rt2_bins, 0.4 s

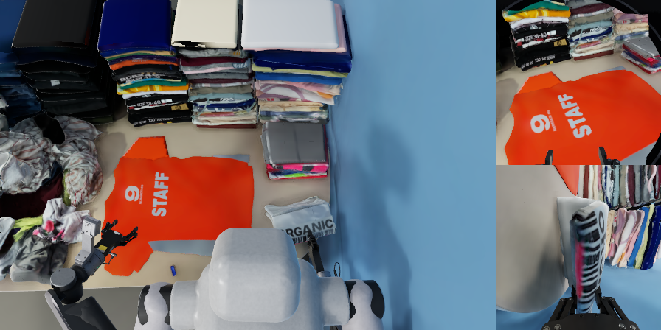R 236 -208 81, 98 13 -16, 16 2 99, 24. L 258 435 172, 76 -30 -57, -36 -93 0, 70. Camera -32 32 1252, 43 -2 -90, -2 -100 1

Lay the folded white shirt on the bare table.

0 114 124 112 124 152 128 255 128 128 128 128 128 128 0
